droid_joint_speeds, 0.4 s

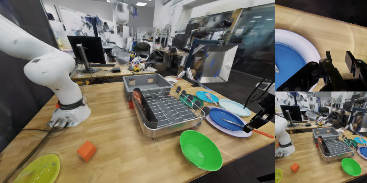R joints 2 7 -3 -159 38 161 -52, 357 -5 124, -1 19 -98, -22 96 19, 32. Camera 272 552 469, 80 -25 -55, -28 -96 2

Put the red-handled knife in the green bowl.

[-0.15, 0.11, -0.17, 0.03, -0.25, 0.11, -0.28, 0.65]
